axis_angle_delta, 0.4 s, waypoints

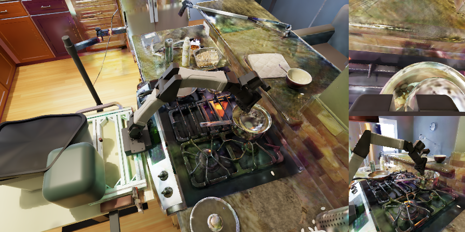R 552 -93 133, 67 -8 -74, 4 -99 14, 3. Camera 60 -525 865, 16 56 -81, 96 -28 0

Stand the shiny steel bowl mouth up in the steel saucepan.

position: -0.1 0.1 0.0; rotation: 0.73 -0.52 -0.44 1.3; gripper: 1.6
